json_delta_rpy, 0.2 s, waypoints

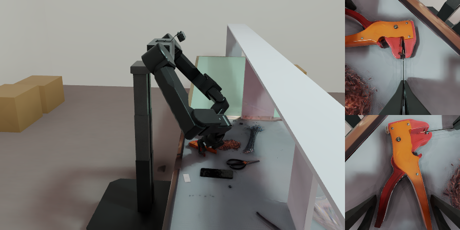R 360 -128 19, -32 38 -87, 77 64 0, 86. L 351 25 25, -39 -42 -82, -73 68 0, 2. Base. Camera 339 -1732 798, -9 93 -34, 99 10 0

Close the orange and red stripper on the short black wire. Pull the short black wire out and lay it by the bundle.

{"right": {"position": {"x": -0.7, "y": 1.3, "z": 0.9}, "rotation": {"roll": 0.6, "pitch": 0.3, "yaw": 0.1}, "grip": 0.79}, "left": {"position": {"x": -0.1, "y": 0.0, "z": 0.0}, "grip": 0.00}}
